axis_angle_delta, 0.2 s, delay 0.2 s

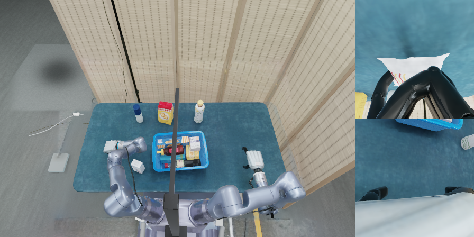R 318 -383 196, 38 43 -82, 89 5 44, 90, tips -17 76 135, -24 151 141, -29 79 91, -40 82 72, -55 80 61. L 431 437 51, 51 -5 -86, 11 99 1, 66, tips 18 84 128, 34 139 140, 32 78 86, 43 81 68, 57 78 58. Camera -175 -21 1325, 56 3 -83, 3 -100 -1

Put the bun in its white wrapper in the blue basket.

right position: -0.7 -1.2 0.0; rotation: 0.20 -0.89 -0.42 1.7; gripper: 9.6; thumb: 0.0 0.0 0.0; index: 0.0 0.0 0.0
left position: 0.0 0.1 1.0; rotation: 0.32 -0.18 0.93 0.2; gripper: 5.3; thumb: 0.0 -0.1 0.1; index: 0.0 0.0 0.0
